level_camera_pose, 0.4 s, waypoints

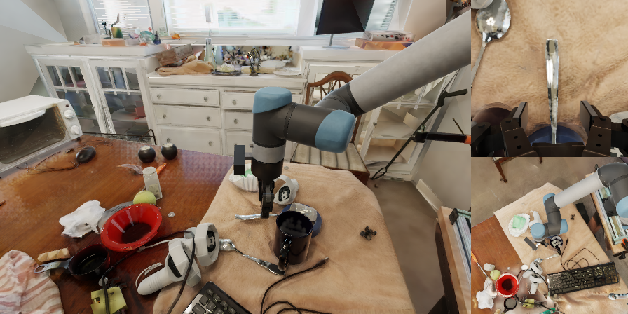R 73 424 452, 0 100 0, 2 0 100, 54. Camera 502, 0 52 85, 100 1 0
R518606363500600500502500600054

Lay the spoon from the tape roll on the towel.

R519613363501600500501500600034
